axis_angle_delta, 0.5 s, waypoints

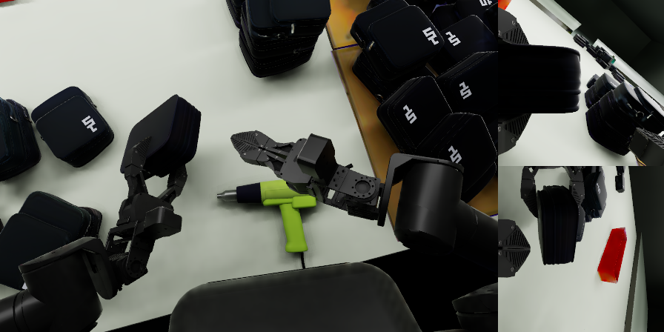R 348 -1 189, 56 72 -41, 79 -62 0, 0. L 371 159 143, 94 -21 -28, -35 -61 -71, 71. Camera 155 8 777, 23 -3 -97, -14 -99 0

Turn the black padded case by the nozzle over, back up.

right position: 0.0 0.0 0.0; rotation: -0.87 -0.49 0.04 0.1
left position: -0.2 -0.4 -4.1; rotation: 0.93 -0.13 -0.35 35.4; gripper: 4.9
